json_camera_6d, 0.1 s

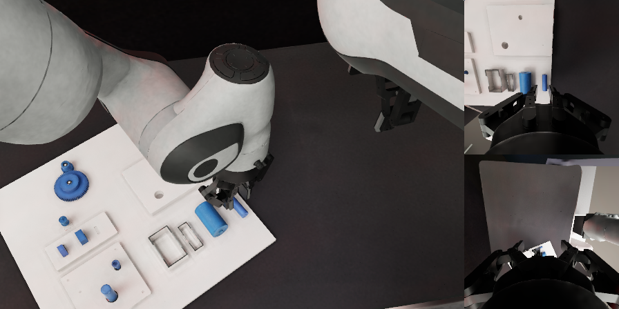R 176 -74 609, 1 50 87, 23 84 -49, 85. L 7 70 815, 0 53 85, 81 -50 32, 27. Camera 797, 0 -52 -85
{"right": {"position": [0.176, -0.074, 0.609], "rotation": [0.973, -0.204, 0.106, 0.230, 0.842, -0.489], "gripper": 0.085}, "left": {"position": [0.007, 0.070, 0.815], "rotation": [-0.591, -0.684, 0.427, 0.806, -0.499, 0.317], "gripper": 0.027}}

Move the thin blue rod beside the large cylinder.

{"right": {"position": [0.176, -0.074, 0.609], "rotation": [0.973, -0.204, 0.106, 0.230, 0.842, -0.489], "gripper": 0.085}, "left": {"position": [0.009, 0.066, 0.818], "rotation": [-0.596, -0.686, 0.418, 0.803, -0.509, 0.309], "gripper": 0.027}}
